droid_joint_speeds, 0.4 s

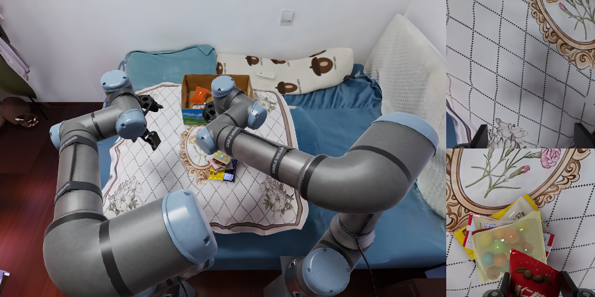R joints -47 -102 -103 -68 86 -7, 493 -11 144, 2 -9 -100, 77 -64 7, 53. L joints -66 -83 -113 -74 90 50, 441 312 212, 0 0 -100, -44 -90 0, 87. Camera -102 20 988, 56 0 -83, -2 -100 -1

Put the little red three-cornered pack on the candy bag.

[-0.01, 0.00, 0.00, 0.00, 0.00, -0.01, 0.40, 0.00, 0.00, 0.00, 0.00, 0.00, 0.00, 0.00]
